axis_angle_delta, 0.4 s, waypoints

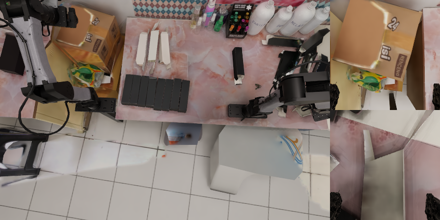R 31 -734 55, 17 -52 -84, -95 -31 0, 84. L 274 444 329, 50 2 -87, -1 -100 -2, 94. Camera -204 20 987, 19 1 -98, 5 -100 0

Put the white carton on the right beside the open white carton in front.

right position: -0.1 0.0 -4.0; rotation: 0.91 0.00 0.40 1.2; gripper: 8.4
left position: 0.0 0.0 0.0
